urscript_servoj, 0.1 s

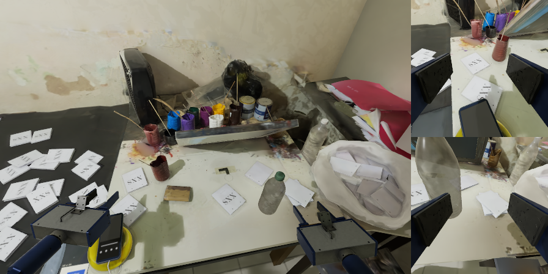R joints -138 82 105 -144 22 33 -16, 426 -335 147, 90 2 -44, 9 -98 15, 70. L joints -50 -87 120 -145 33 43 -18, 459 322 178, 90 -14 -42, -14 -99 2, 69. Torso joints 554. Base. Camera 115 -3 744, 74 0 -67, 0 -100 0
servoj([-2.4134, 1.4365, 1.8316, -2.5081, 0.3872, 0.5738, -0.2842]) # right
rq_move(46) # right
servoj([-0.8650, -1.5167, 2.0924, -2.5268, 0.5693, 0.7509, -0.3068]) # left
rq_move(49) # left
set_torso([0.554])
set_base([0.000, 0.000, 0.0000])

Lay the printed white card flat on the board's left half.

servoj([-2.4390, 1.6047, 1.6748, -2.4671, 0.2631, 0.5210, -0.3124]) # right
rq_move(92) # right
servoj([-0.9792, -1.4766, 2.2190, -2.4827, 0.5343, 0.8820, -0.2959]) # left
rq_move(91) # left
set_base([0.000, 0.000, 0.0001])
